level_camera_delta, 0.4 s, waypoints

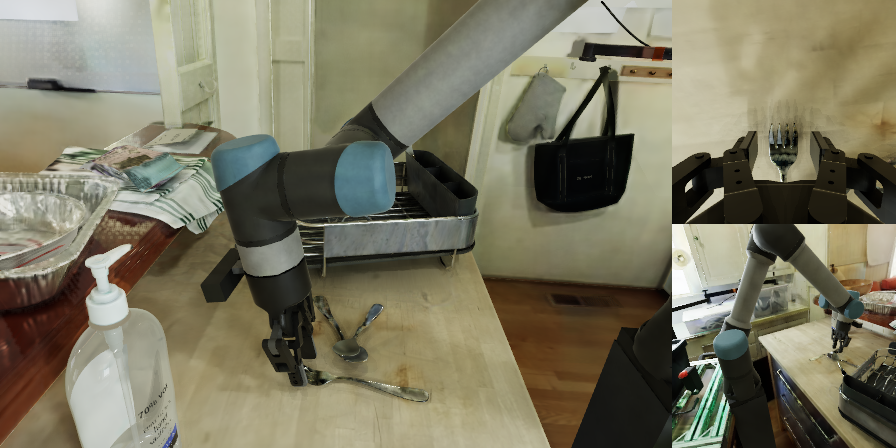R -27 435 465, 23 97 -4, 19 0 98, 44. Camera 461, 2 44 90, 100 -4 0

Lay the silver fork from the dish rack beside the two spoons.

R501485500500500500508
